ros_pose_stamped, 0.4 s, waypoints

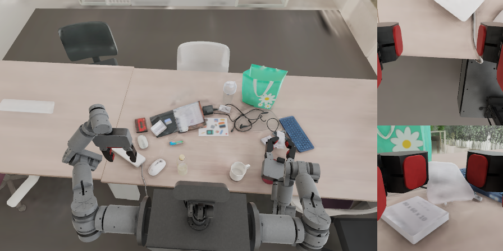R 593 -511 87, 97 -23 -2, -23 -97 -6, 21. L 376 431 160, -2 1 -100, -1 -100 -1, 106. Camera -147 21 1364, 53 3 -84, 6 -100 0
right_pose: {position: {x: 0.5930, y: -0.5108, z: 0.0872}, orientation: {x: 0.708, y: -0.103, z: 0.696, w: 0.059}}
right_gripper: {position: 0.0209}
left_pose: {position: {x: 0.3759, y: 0.4311, z: 0.1604}, orientation: {x: -1.000, y: 0.005, z: 0.008, w: 0.004}}
left_gripper: {position: 0.1060}

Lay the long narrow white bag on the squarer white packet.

right_pose: {position: {x: 0.6168, y: -0.4635, z: 0.0730}, orientation: {x: 0.732, y: 0.052, z: 0.677, w: -0.060}}
right_gripper: {position: 0.0108}
left_pose: {position: {x: 0.3760, y: 0.4308, z: 0.1605}, orientation: {x: -1.000, y: 0.005, z: 0.008, w: 0.003}}
